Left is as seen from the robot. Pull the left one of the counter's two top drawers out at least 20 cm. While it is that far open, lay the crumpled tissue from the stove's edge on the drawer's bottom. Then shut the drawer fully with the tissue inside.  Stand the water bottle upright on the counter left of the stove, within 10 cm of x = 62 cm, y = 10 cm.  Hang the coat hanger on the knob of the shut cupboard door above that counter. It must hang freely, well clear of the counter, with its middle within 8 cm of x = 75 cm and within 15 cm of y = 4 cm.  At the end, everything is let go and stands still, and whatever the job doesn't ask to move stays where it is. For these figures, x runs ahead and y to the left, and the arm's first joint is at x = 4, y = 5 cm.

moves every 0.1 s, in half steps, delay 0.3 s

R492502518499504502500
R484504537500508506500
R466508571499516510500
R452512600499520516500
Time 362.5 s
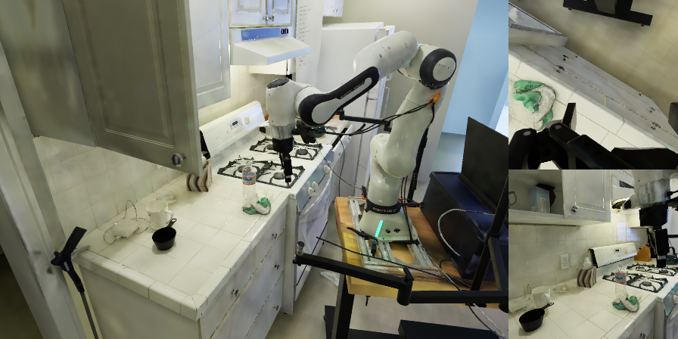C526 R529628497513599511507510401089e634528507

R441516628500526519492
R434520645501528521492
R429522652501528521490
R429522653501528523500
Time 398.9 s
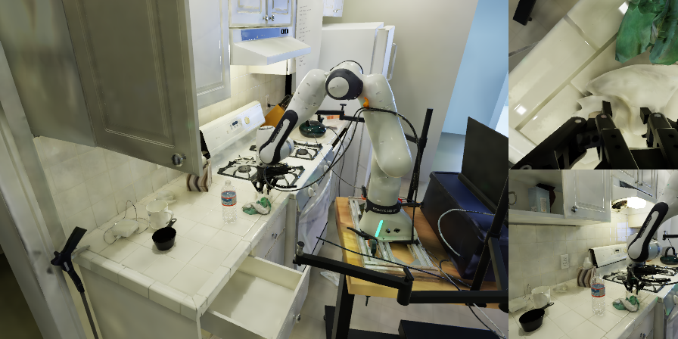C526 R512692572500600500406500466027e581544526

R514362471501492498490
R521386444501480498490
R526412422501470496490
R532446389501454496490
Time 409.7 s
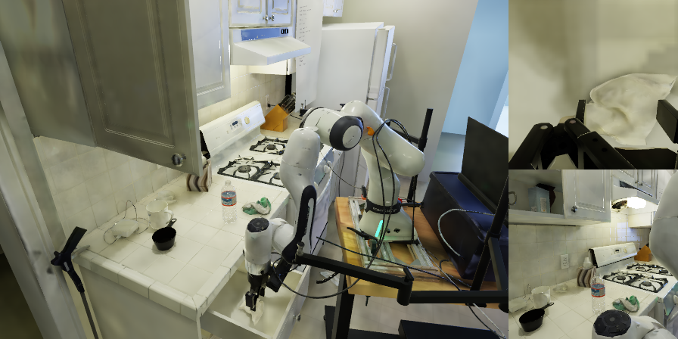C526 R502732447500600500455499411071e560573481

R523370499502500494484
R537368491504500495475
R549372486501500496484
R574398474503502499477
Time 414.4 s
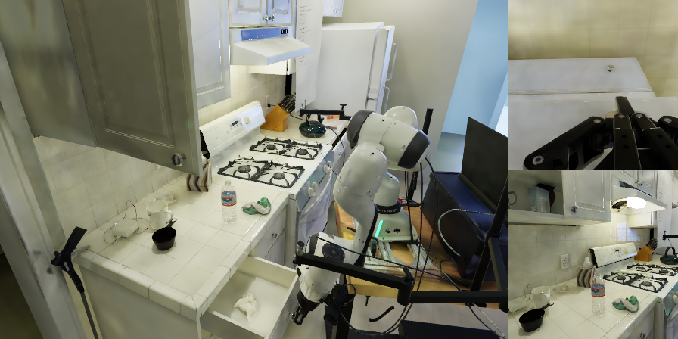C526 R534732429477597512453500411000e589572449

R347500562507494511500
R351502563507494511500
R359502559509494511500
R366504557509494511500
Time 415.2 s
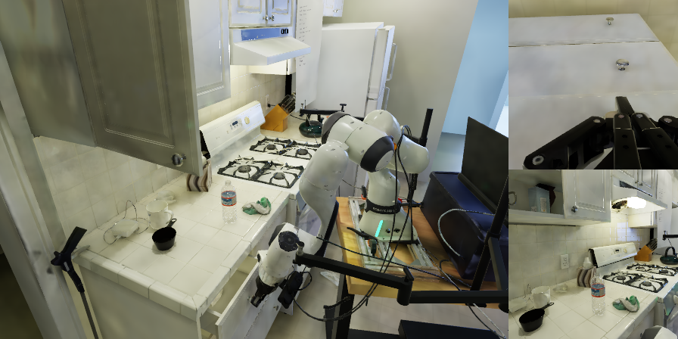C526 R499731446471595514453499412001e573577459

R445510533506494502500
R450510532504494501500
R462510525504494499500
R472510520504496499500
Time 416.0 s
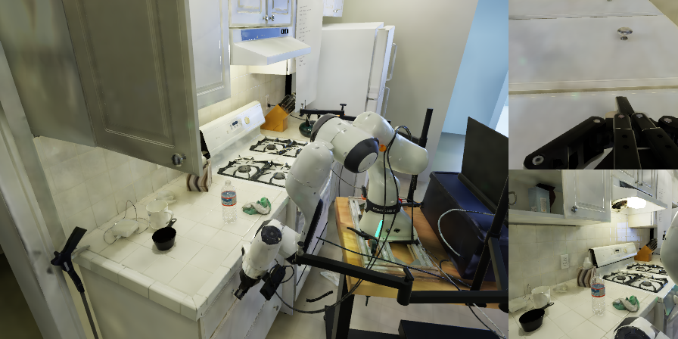C526 R485731453469594514453498412001e566580464

R481508513506496502500
R482506511
R482504511
R482504511
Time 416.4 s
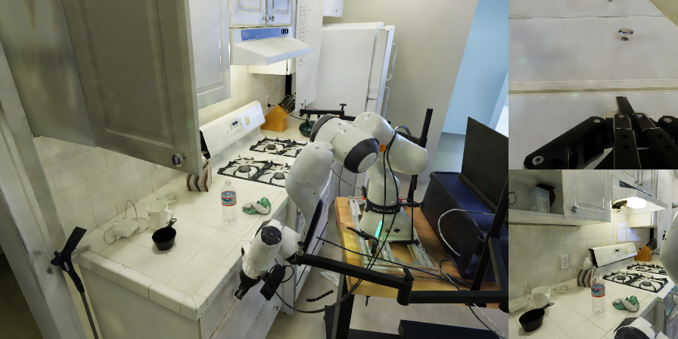C526 R485731453469594515455499411001e566581464

R482504511
R482502511
R482502511
R482498509
R483494507
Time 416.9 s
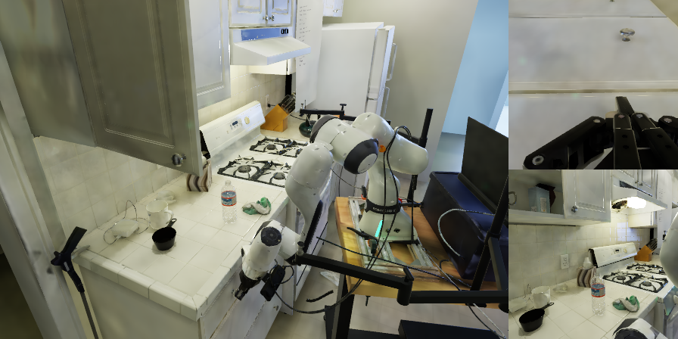C526 R485732453469594515455500411001e566581464

R500500500500500500500
R500500500
hold
hold
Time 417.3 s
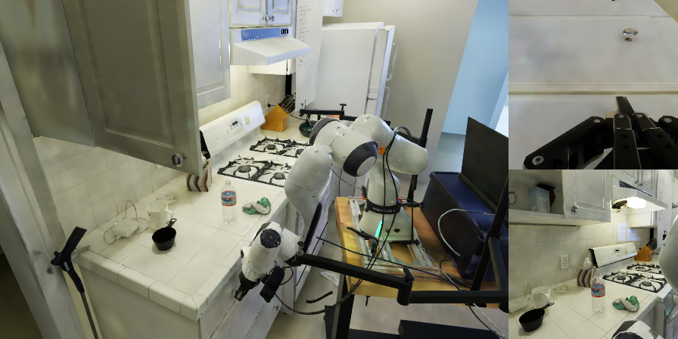C526 R485734454469594516456501410001e565583464

R501496498
R501494498
R501494498
R519480494
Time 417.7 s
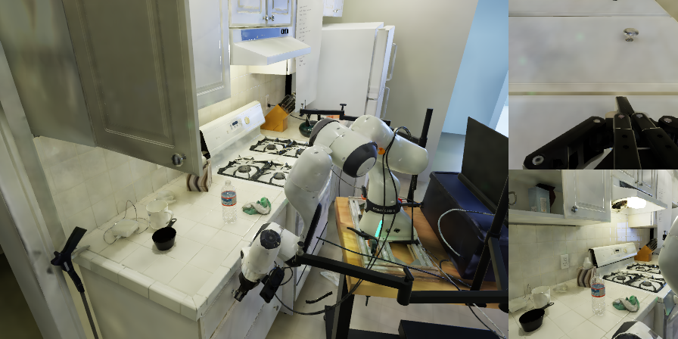C526 R485734454469594516456501410001e566583463

R536466487
R566440479
R595414472
R613380476494504494500
R627360485491504489500
R625338509487506481500
R620324533487504477500
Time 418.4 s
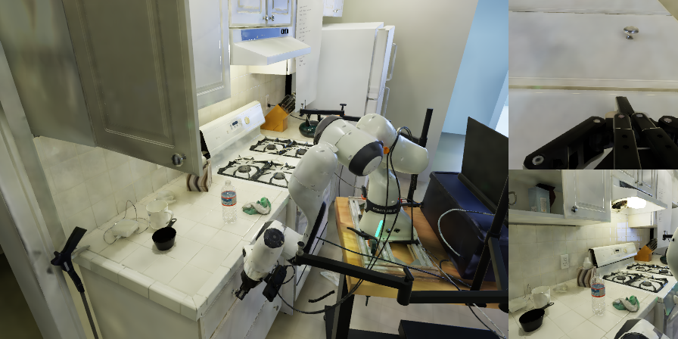C526 R487729453467593518457502410001e569579462

R615314548483502474500
R610312555482500471500
R607324571482498473500
R604338582483496475500
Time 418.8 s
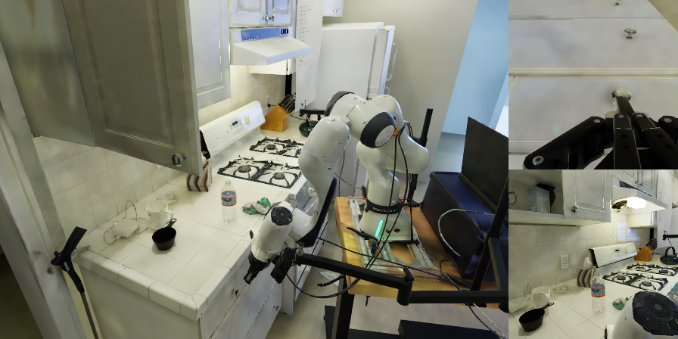C526 R495709455472594516455502411001e577560470

R598370606484496478500
R591396620487494481500
R580432636488494486500
R569458643490496491500
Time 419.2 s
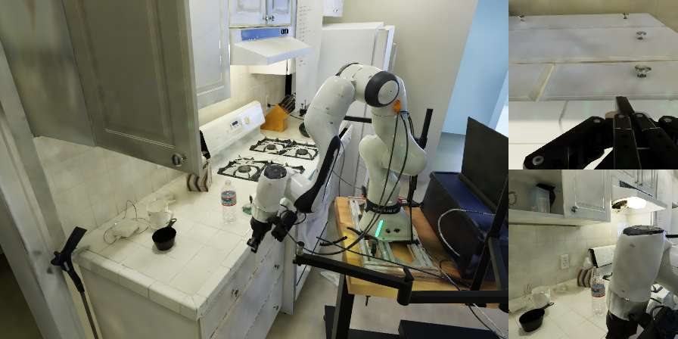C526 R500685469483598511453502412001e587541492

R561476646490496491500
R553486646492496493500
R548488644492496493500
R542488640492496493500
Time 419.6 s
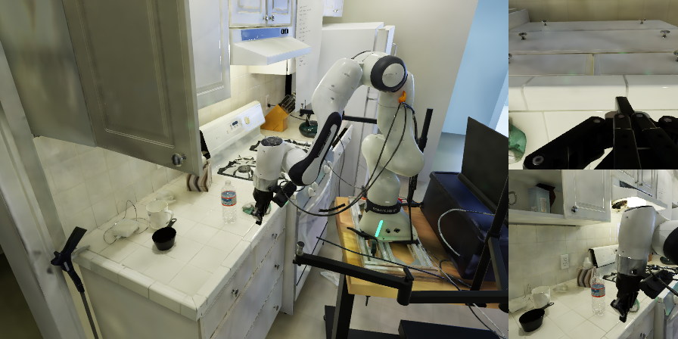C526 R504674494489599508454501411001e597533506

R539488639492496493500
R534488635493496496500
R527488635493496496500
R522488633493498496500
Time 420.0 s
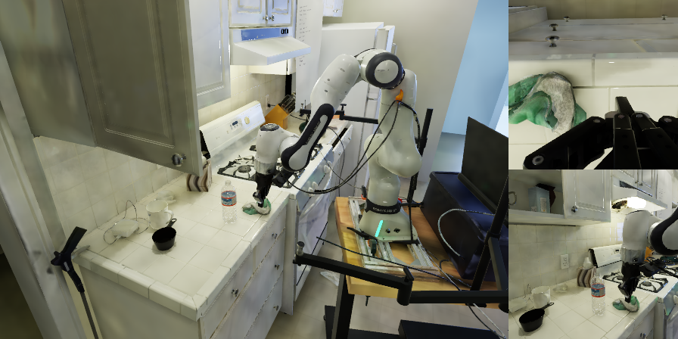C526 R506672522492599506454502411001e600532513

R519490635493500496500
R518496637494502498500
R520502637496504499500
R522506638496506499500
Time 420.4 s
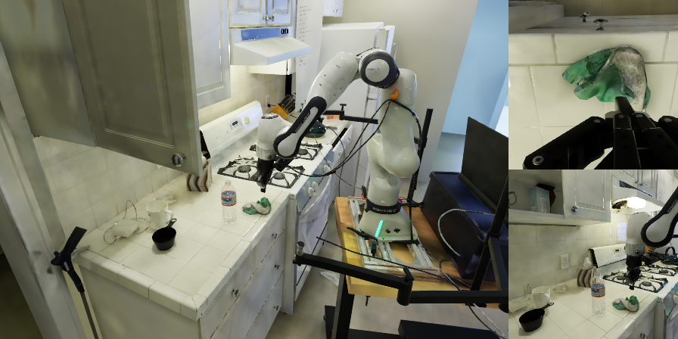C526 R510670549494600505453501412001e601532518

R527508637498510499514
R527508637500512500505
R531510636499514502507
R534510635501516504500
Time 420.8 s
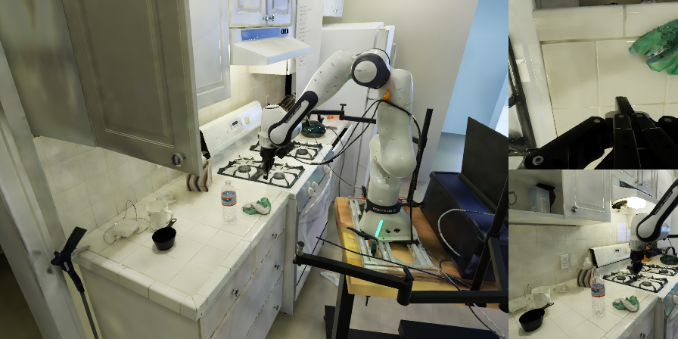C526 R514668575494600505450501413002e599534523

R538512635500520506508
R540512635502522507500
R540514635502524507509
R539514637504524508500
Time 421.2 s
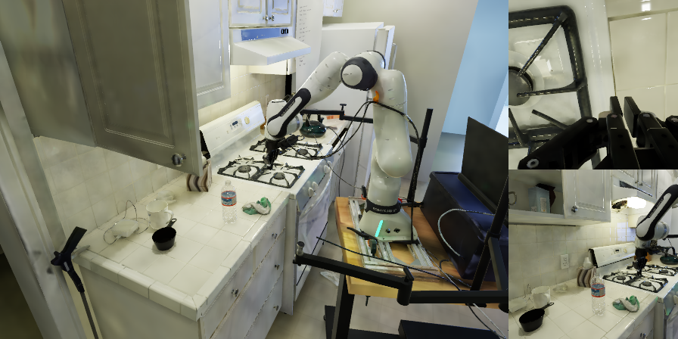C526 R520667601493599508442502418011e595536528

R537514638503524509508
R536516640505526510500
R535516644505526510508
R533516643505526510500
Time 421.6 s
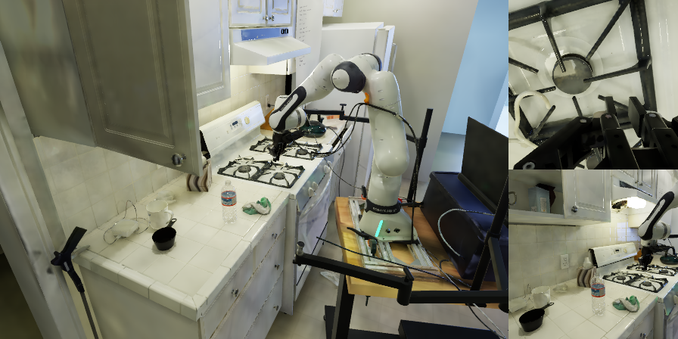C526 R530666626491599512432503427020e592540536

R525518630503522509506
R517518615501520509500
R502520583499514508500
R492518556499512508500
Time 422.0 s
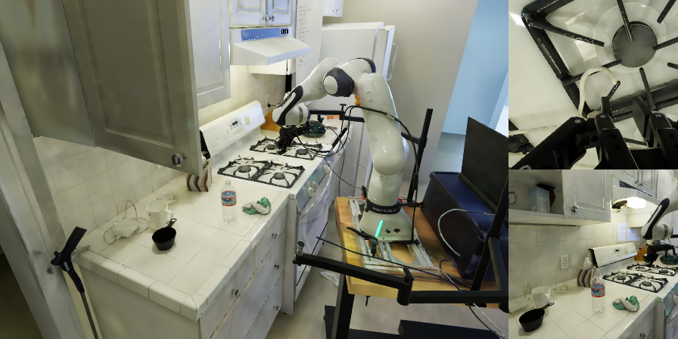C526 R540665651489598518422503437028e589546545

R480518523498506508500
R473516500496502507500
R471514484496500507500
R471512478496500507500
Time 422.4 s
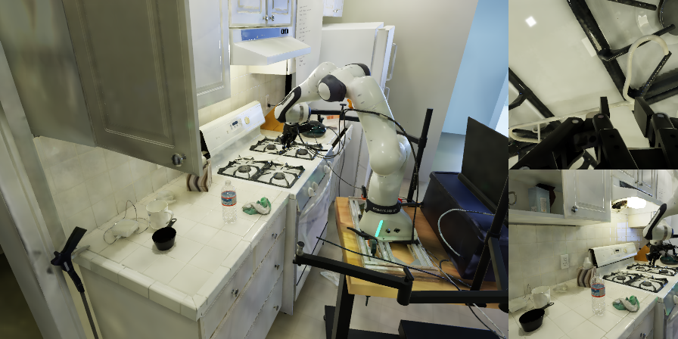C526 R546666667489597521417503444031e587552552

R474512477496500505500
R476512477496500505500
R482510479
R490508484
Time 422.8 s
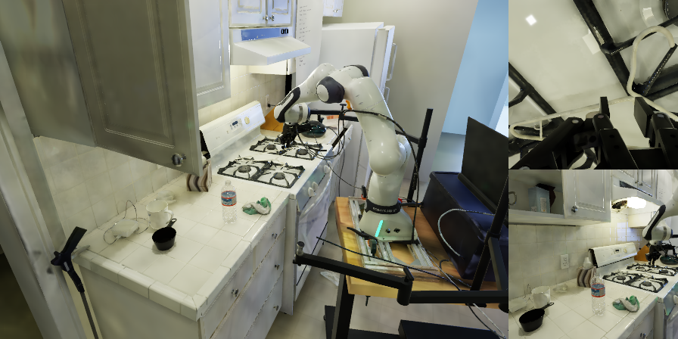C526 R545666669489597522417503445031e586553554

R499506491
R504502495
R506500496
R503498497
